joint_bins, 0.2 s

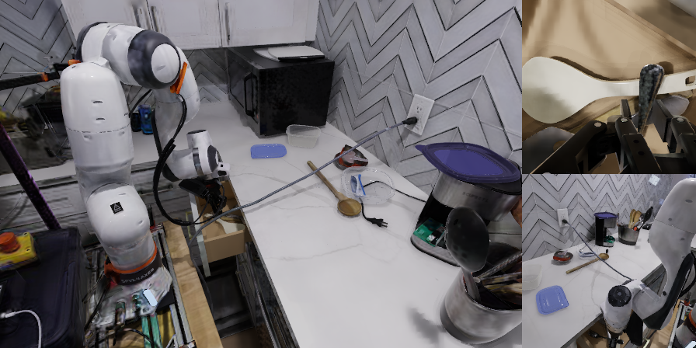R joints 12 9 23 -157 -40 159 50, 289 216 -145, 4 -17 -98, -37 91 -17, 27. Camera 112 -558 582, 36 74 -57, 90 -44 -1

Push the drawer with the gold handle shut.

142 118 129 131 97 106 169 78
